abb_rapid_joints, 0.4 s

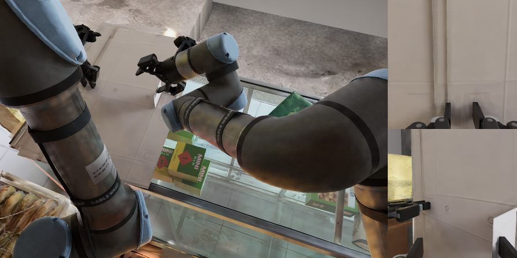R joints -39 -135 -85 -10 120 58, 525 330 100, -3 75 -66, 5 -66 -75, 88. L joints -49 -112 -109 -50 87 37, 509 555 25, 1 -6 -100, 6 -100 6, 29. Camera 5 -2 811, 49 17 -86, 32 -95 0
T_ROB_R: MoveAbsJ [-39.5,-134.9,-85.5,-9.8,120.5,57.7], vmax, fine, tool0;
T_ROB_R: g_MoveTo 87.6;
T_ROB_L: MoveAbsJ [-49.0,-112.4,-109.2,-50.0,87.4,37.4], vmax, fine, tool0;
T_ROB_L: g_MoveTo 29.3;

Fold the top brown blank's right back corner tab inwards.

T_ROB_R: MoveAbsJ [-37.9,-137.8,-81.8,-10.1,119.5,59.1], vmax, fine, tool0;
T_ROB_L: g_MoveTo 30.0;
